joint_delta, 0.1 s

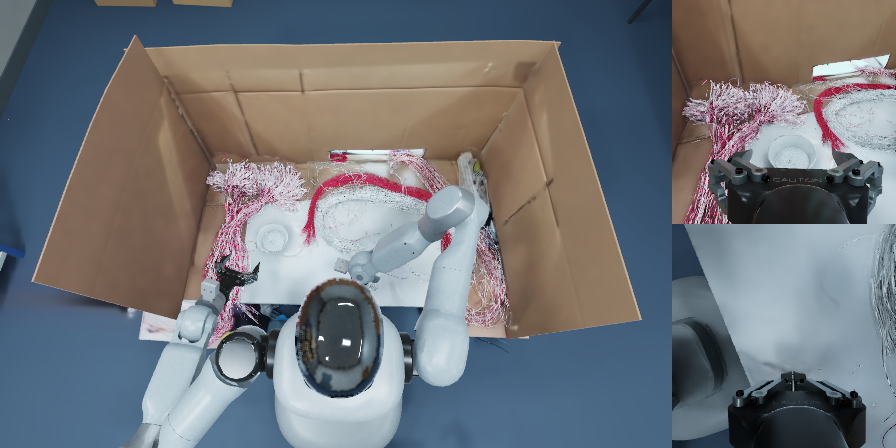R joints 35 76 -114 114 113 -30 28, 257 -67 26, 0 0 -100, 93 -36 0, 3. L joints 133 -52 -71 -137 -45 17 9, 305 319 229, 79 -22 -56, -28 -96 -1, 101. Camera -17 3 1393, 36 1 -93, 3 -100 0

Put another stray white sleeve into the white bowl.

R519496545502533520509497
